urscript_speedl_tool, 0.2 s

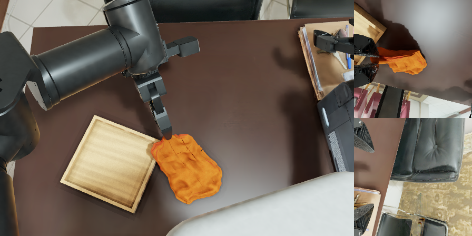R 373 635 463, -27 59 76, 94 0 33, 92. L -25 721 212, 27 74 -61, 30 -67 -68, 10. Camera 831, 0 94 33, 100 0 0

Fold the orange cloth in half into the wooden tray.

speedl(in_tool([0.000, 0.000, 0.000, 0.00, 0.00, 0.00]), a=5) # right
rq_move(0) # right
speedl(in_tool([-0.057, 0.001, -0.004, -0.18, 0.24, -0.25]), a=5) # left
rq_move(255) # left
